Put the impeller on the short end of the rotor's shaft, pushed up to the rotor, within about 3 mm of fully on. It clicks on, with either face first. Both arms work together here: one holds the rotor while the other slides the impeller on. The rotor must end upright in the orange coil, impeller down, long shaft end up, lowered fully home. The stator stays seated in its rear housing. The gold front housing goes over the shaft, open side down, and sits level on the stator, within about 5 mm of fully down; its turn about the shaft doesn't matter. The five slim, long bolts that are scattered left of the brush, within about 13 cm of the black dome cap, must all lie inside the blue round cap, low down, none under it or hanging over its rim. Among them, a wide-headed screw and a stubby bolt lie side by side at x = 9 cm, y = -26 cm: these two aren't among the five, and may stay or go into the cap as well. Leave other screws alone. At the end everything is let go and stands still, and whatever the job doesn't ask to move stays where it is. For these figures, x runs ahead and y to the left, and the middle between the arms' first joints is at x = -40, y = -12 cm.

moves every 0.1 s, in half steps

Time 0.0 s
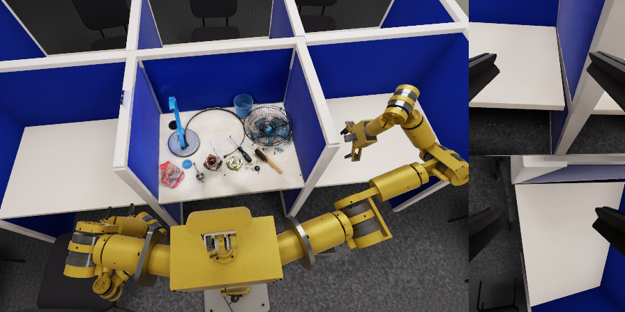C563 R612761393498596527494473596092e665710354 L358818353491533594599494512092e408802311

R500498504502502502500e500502500
R501492514506506505500e502508498
R502486528509510509500e504516498
R502480542513514515500e508528499
R503472552516520521500e508538501
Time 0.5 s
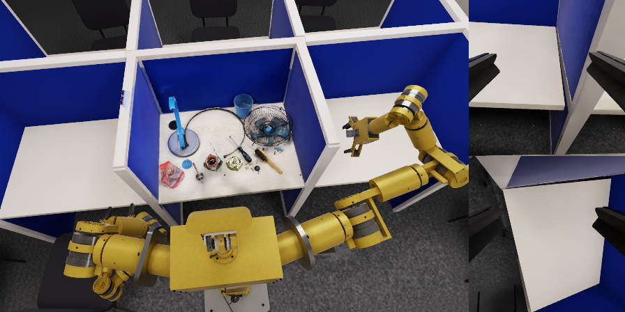C563 R614758400494593535504465594092e666715355 L358818353491533594599494512092e408802311

R505466563520524526500e506546505
R506462571519526530500e501552510
R506456575519528536500e495558516
R505454579519530538500e488560523
R503452581518530542500e477560530
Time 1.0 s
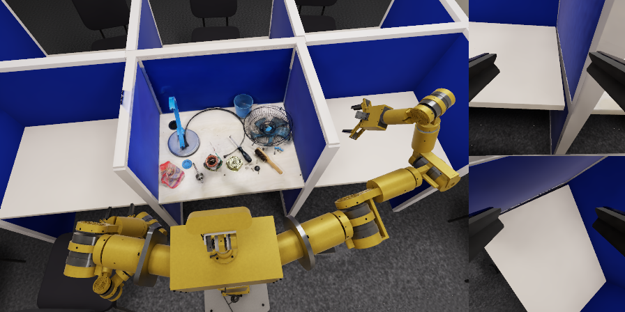C563 R617747420480581555540456580092e664728359 L358818353491533594599494512092e408802311

R503460579514530541500e464562539
R495452578512528545500e447554556
R473430580514524549500e434538565
R463440575508522549500e426526566
R450440572504518549500e416512569
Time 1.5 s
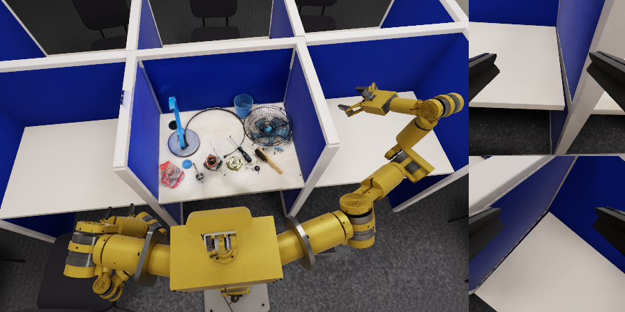C563 R615736441467565568574474562092e650739372 L358818353491533594599494512092e408802311

R436436565500514544500e406494570
R421428555499510540500e396472567
R404418546497506538500e390456561
R391410533495502534500e387438550
R382402516496498528500e384424540
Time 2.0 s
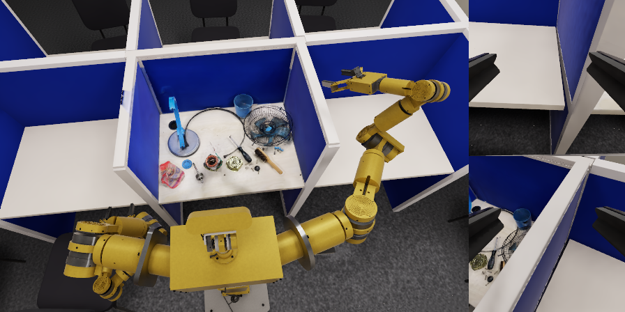C563 R593718454454556569584503554092e623729387 L358818353491533594599494512092e408802311

R377394501496496524500e385412526
R377390485494496518500e389402510
R380390469497494512500e394396495
R387390458499494508500e401398483
R396394447e410398470
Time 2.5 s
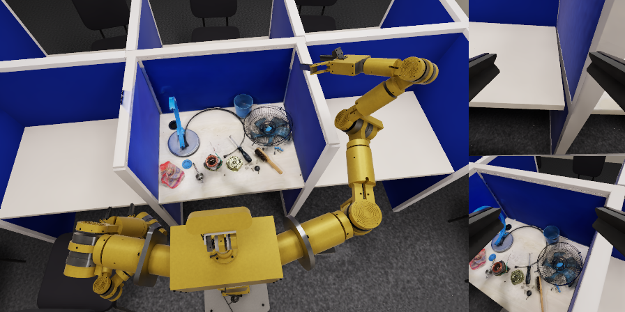C563 R565693448446554565582516555092e596705388 L358818353491533594599494512092e408802311

R407400438500498500500e417404461
R417408435e428410454
R429418436502498498500e436424452
R443430439504500496500e446436453
R455442444e456448456
